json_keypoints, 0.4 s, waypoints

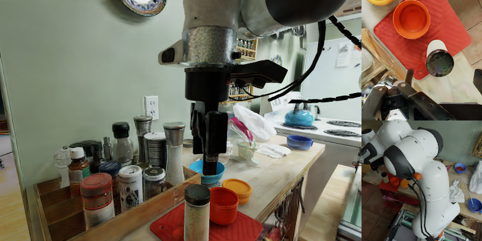R 262 527 165, 1 1 -100, -82 57 -1, 81. Camera 63 758 303, 74 -65 -19, -66 -75 1
{"arm": {"points": [260.4, 526.4, 285.2, 303.3, 498.9, 165.5, 220.5, 555.9, 164.9]}}

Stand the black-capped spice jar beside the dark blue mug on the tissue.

{"arm": {"points": [263.5, 536.7, 278.1, 304.3, 507.9, 158.0, 222.3, 565.6, 158.2]}}
